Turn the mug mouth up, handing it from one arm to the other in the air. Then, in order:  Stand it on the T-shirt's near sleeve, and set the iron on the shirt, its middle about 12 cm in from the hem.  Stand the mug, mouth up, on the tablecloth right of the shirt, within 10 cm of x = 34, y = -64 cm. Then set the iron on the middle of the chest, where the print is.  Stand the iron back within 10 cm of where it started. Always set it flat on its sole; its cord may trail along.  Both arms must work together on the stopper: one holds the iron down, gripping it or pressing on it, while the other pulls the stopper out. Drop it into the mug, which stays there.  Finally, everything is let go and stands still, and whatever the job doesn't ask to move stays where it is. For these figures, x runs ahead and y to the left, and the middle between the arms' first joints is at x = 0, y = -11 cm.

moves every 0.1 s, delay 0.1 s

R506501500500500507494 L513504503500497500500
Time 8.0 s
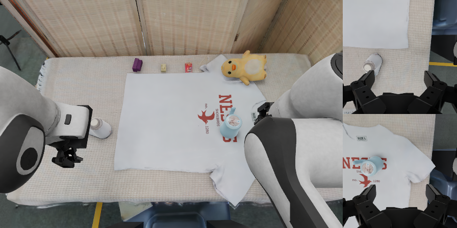C566 R556639291500600501501501400085e557555171 L432638289500600503500503400085e432555168

R511503499499499515494 L527509506500494500500
R516504499499498522490 L539513509500491500500
R518505499498498525494 L548517511499490500500
R517506499498497526489 L550520511498490499500
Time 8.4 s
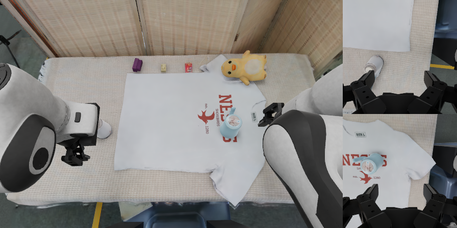C566 R561639291485599502501502400073e559555172 L439640291499600504505504400085e433554170

R515506500497497526493 L549520512498489499500
R514505500496496527490 L548519513498489499500
R514504501496496527494 L548518514498489499500
R514504502496496527490 L549517514498489499500
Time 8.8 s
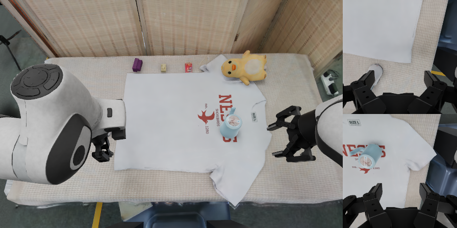C566 R567640290464593500502501400062e563554176 L451645294499600504513504401085e434552176

R514504503496495527493 L549517513498488499500
R514504504496495526490 L550517513498488499500
R515504505496495526494 L550517513498488498500
R517504506496495526490 L550518513498489498500
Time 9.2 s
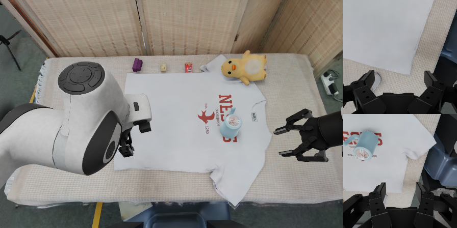C566 R572641289441581497504500400050e568551185 L464649297498600503524504403085e436550184

R518504506497495526494 L550518513498489498500
R519505506497496526490 L550519513498489498500
R520505506497496525494 L551519513498488498500
R515505507497496518500 L551519513498488498500
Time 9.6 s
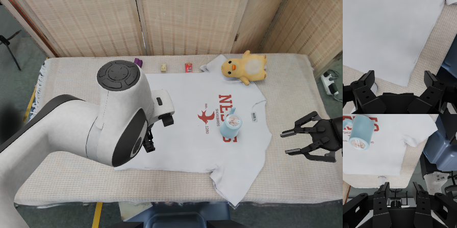C566 R577641289422563494506499400038e571549200 L477653301499600504533504406085e439548193

R510505508497496510500 L551519513498488499500
R504504508498496505500 L550519514498489499500
R500500506499497503500 L549519515498489500500
R499498504500498503500 L548519515498489500500
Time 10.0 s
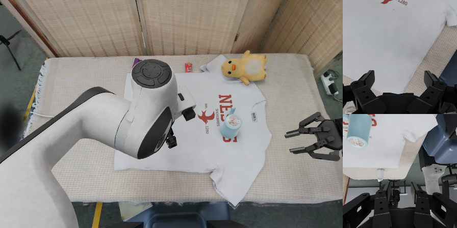C566 R580643290417555492508497400036e571549213 L490657304500600503543503410085e441548204

R499497502500499503500 L548520515498489500500
R500498502 L549520515498489500500
L549520515498489500500
L550520515498489499500
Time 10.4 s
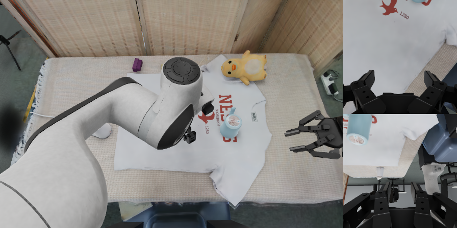C566 R580642291416553491509497400036e571549215 L503661308499600503552503414085e443549216

R499502500 L551520515498489499500
L551521515498489499500
L552521514498489499500
L552521514498489499500
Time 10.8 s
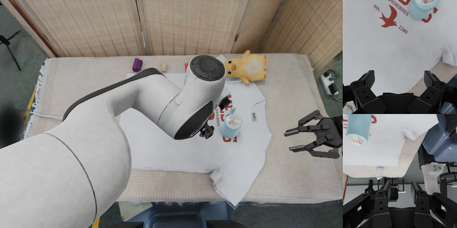C566 R580643291416553490510497401036e571549217 L517666313500600503561502421085e446552230

L552521514498489500500
L551521514498489500500
L549522515498488501500
L547522515498488501500
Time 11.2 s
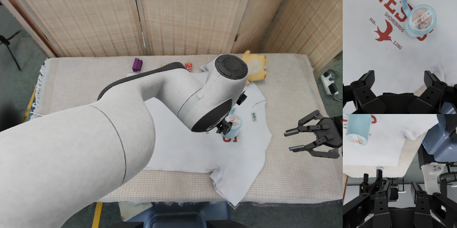C566 R580643291416553490510497401036e571549217 L531670316501600503569501427085e450558241

L546522515498488502500
L533517512498492502500
L531516511498492502500
L528514511498492502500
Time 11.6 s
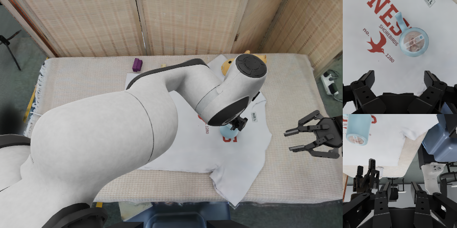C566 R580643291416553490510497401036e571549217 L543674319502600502575500433085e455564249

L526513510498492502500
L520511508499495503500
L518511507499495503500
L515510506499496503500
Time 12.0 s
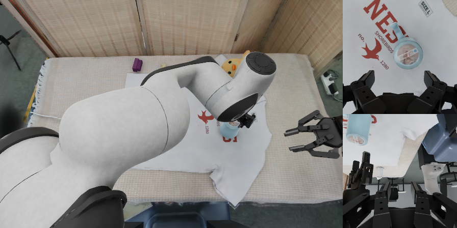C566 R580643291416553490510497401036e571549217 L548676322502600501578499437085e459568252

L514509506499496503500
L513509505499496503500
L512509505500496502500
L511509505500496502500
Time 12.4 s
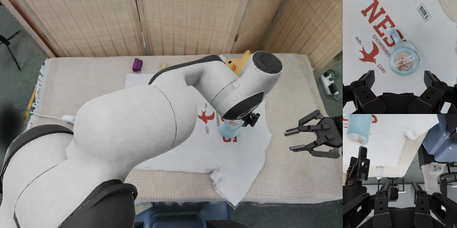C566 R580642291416553490510497401036e571549217 L553678323502600501580499440085e462572254

L510509504500496503500
L510509504499497503500
L507507503499497503500
L505506503499498502500
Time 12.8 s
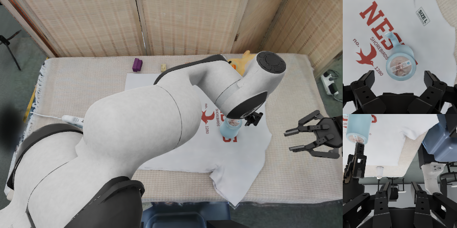C566 R580643291415552490510497401036e571549216 L555679324502600501581499441085e463573255

L502506503500498502500
L500505502500498503500
L500505501500499503500
L500505501
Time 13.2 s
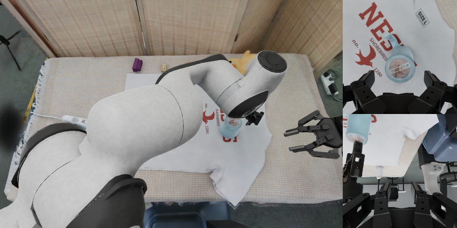C566 R580642291415552490510497401036e571549216 L556679324502600501581499442085e464575256

L501505500
L501504501
L501502501
hold
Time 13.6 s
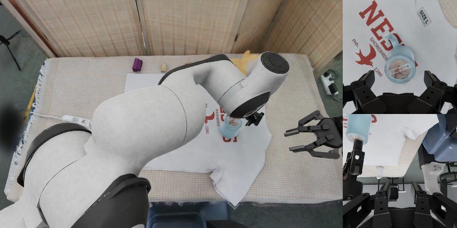C566 R580642291415552490510497400036e571549216 L556680324500600501582501442085e465576256

hold
hold
hold
hold
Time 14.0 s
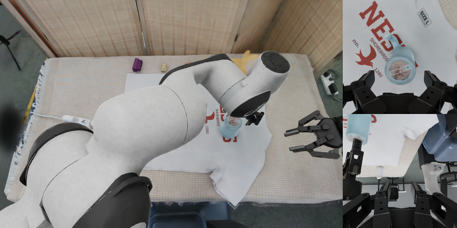C566 R580642291415552490509497400036e571549216 L556680325500600501582501442085e466576257

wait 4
L498508497
L498516495
L498524495
L499530496
L501535498
L502538500
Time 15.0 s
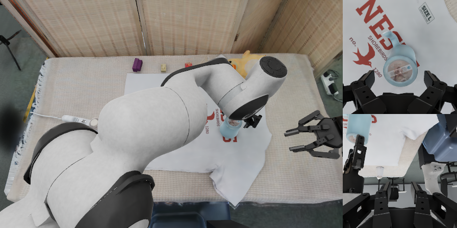C566 R580643291415553491509497400036e571549216 L555687323498600500581502442085e467578258

L502532500
L502524501
L502513501
L502506501
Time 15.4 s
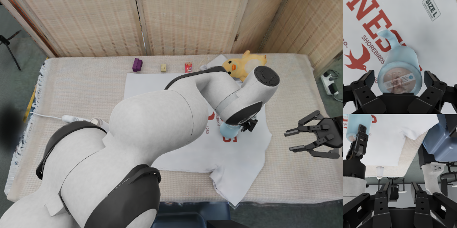C566 R580643291415553491509497400036e571549216 L555695323498600499581501442085e468581260

L502501501502499498460
L502501501502499498460
L502501501501499498460
L502501501501499498460
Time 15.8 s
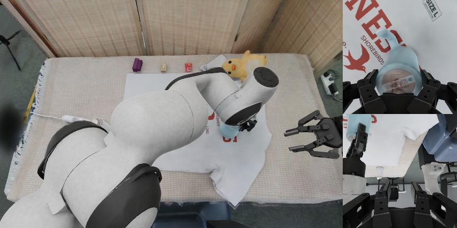C566 R580643291415553490509497400036e571549216 L555695323498600499581501442070e468581260

L501501500501499498460
L500501499501500498460
L500501499500500499460
L499501498
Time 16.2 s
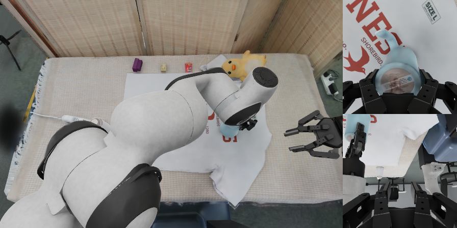C566 R580643291415553490509497400036e571549216 L556695324500600501582501443067e468581260

L498501498
L498501498
L498501498
L498486498500500499490
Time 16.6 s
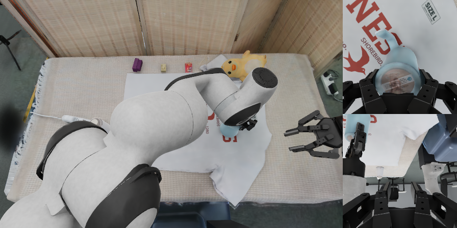C566 R580643291415553490509497400036e571549216 L556695324500600501582501443067e468581260

L497471498
L497467498
L491462500503503494490
L484463501505506489490
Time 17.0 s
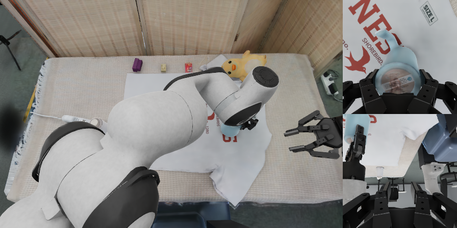C566 R580643291416553490510497400036e571549216 L556691324501600502582500443067e467579258

L476468501507510484490
L469472500508511482490
L465475499509512481490
L465476497510513480490
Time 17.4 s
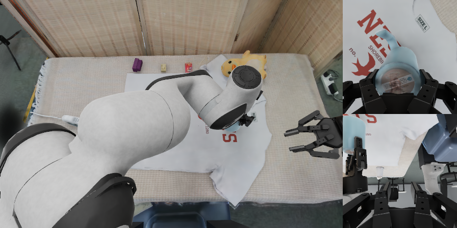C566 R580643291416553490510497400036e571549216 L553684326518598510577492437067e459571255

L466476496510513480490
L468475496511513480490
R491503510500500503500 L470475497512513481490
R482505520500500506500 L472476499512513481490
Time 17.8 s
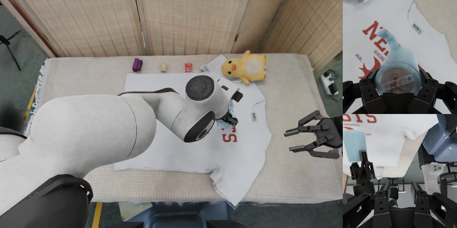C566 R580643291416553490510497401036e571549217 L544680326540590517567484428067e446564253

R474508530500500509500 L474476500512513480490
R470511537500500512500 L477476503512513479490
R469513539499499513500 L481476506512513477490
R470514539499498514500 L484476508511513475490
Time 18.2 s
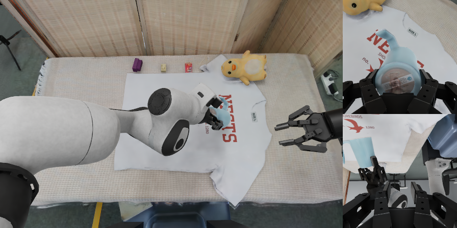C566 R572643296412547492508498400036e569549221 L533676324556580523556483419067e428565254

R472513540500498513500 L487473510511513473490
R474512541501498513500 L488470511511513471490
R474511542501498513500 L488468513512513470490
R474510542502497514500 L487465514512513469490
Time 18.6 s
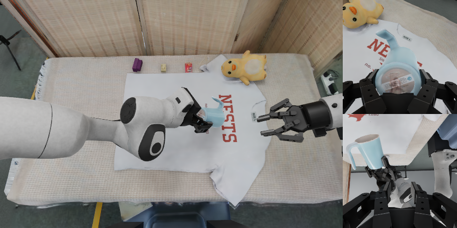C566 R561647306407536491508496400036e567553235 L525673323574564522542483411067e403579261

R474510542502497514500 L486464516513512469490
R474511542502498514500 L484462516513512468490
R475512542502498514500 L482462516513512469490
R476512542502499514500 L480461517513512468490
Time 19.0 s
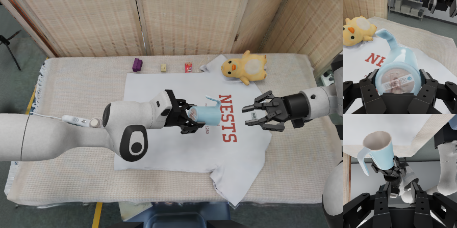C566 R553649315404527490509497400036e564557245 L520670323586547519529485405067e382600261

R477512541502499514500 L477461519513511468490
R477512541502499515500 L475461522514511468490
R486509532503499512500 L480467523511507475490
R488508530503499511500 L480469524511506476490e488582471
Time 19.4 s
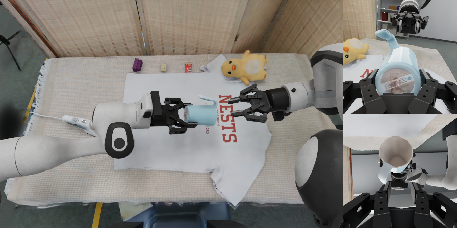C566 R543652324402517490510496401036e562562254 L515664322596524511514489402067e366628253

R490507529503499511500 L481472523511505479490e494554479
R490505529503499511500 L480475522510506481490
R493505523503499509500 L482479521509504486490
R494505521503499508500 L484483521507502491490
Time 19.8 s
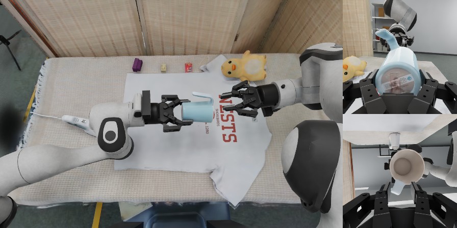C566 R538653329401511490510497401036e562566260 L512659323600506506507495400067e363644247

R495504519503500508500 L486486519505500494490e498496498
R495503519503500508500 L488487518504500495490e498490501
R496503518502500508500 L488489517504500496490
R496504517502500508500 L488491516504500499490
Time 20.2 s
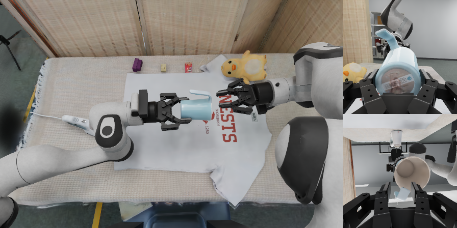C566 R536654332401508489510498401036e561569262 L511657324600500506506496400067e363645246

R497504517502500507500 L489494514504501500490e498479503
R497504517502500507500 L492497510e498476504
R498503516502499507500 L495500504
R499502514502499507500 L499503500
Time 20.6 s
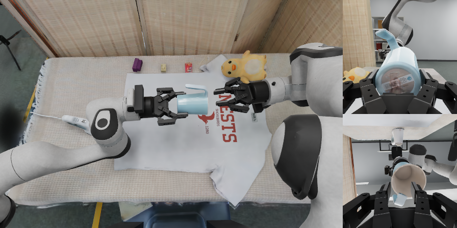C566 R533655335401505490510498401036e561571264 L508655328600498506506500400067e362641246

R501502512502500506500 L502503498
R502502511502500505500 L504503498
R503501510502500505500 L504501498
R503501509502500505500 L503501499
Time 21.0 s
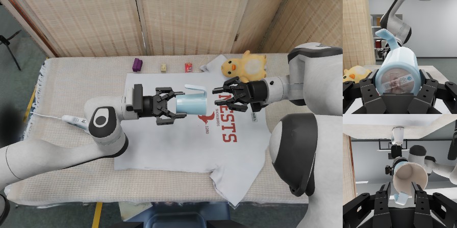C566 R533656335401504489511498401036e561572265 L508655328600500505505501400067e362638247

R503501509502500505500
R503503508501500504500
R502504505
R501503502
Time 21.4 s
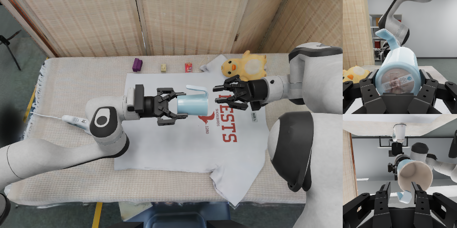C566 R534655337401501490510499401036e561574267 L508655327600500504504500400067e362638247

hold
hold
R500497500
R500497499
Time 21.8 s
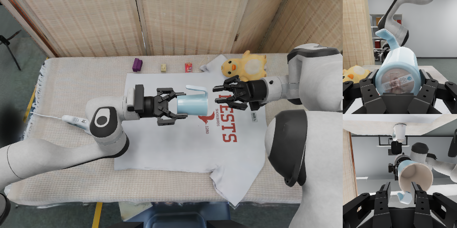C566 R534656338401500489511500401036e561576269 L508656328600500504504500400067e363638247

R500498499
R499498498
R499498498
R499498498 L500498500
R499498498 L500498499
R499498498
R499498498
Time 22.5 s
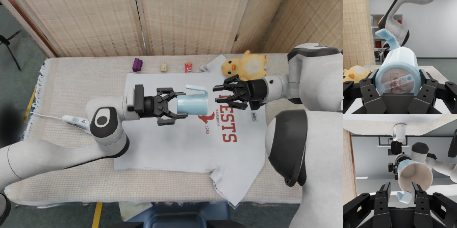C566 R534656338401500489511500401036e561575269 L508656328600500505505500400067e363638247

R499499498
hold
hold
R489502500
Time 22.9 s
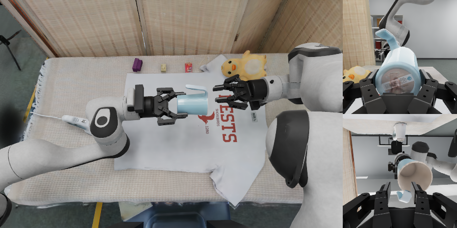C566 R534655338401499489511500401036e561575268 L508656328600499505505500400067e363639247

R478503501
R468504502
R460504504 Le500486503
R458504504 Le500482503
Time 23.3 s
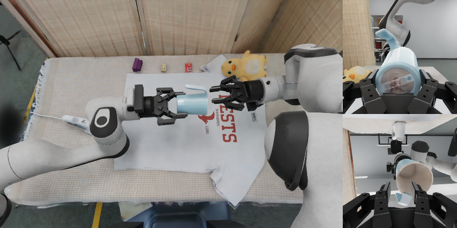C566 R528655337401499488512500401036e559574267 L508655328600499505505500400067e362639247

R459504504
R470503504
R480502504 L500501500500500503490
R490502504 Le501478505
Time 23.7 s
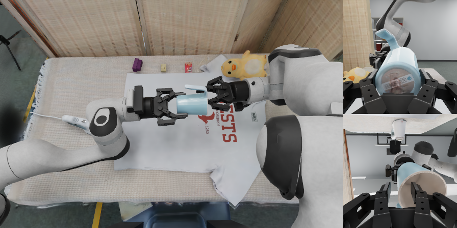C566 R518656336401499487513500401036e556573266 L508655328600497506506500400067e362637247

R496502505 Le502481505
R498502505500502499464 L502502500
R498502505500502499464 L503502500
R498502505500502499467 L503501501
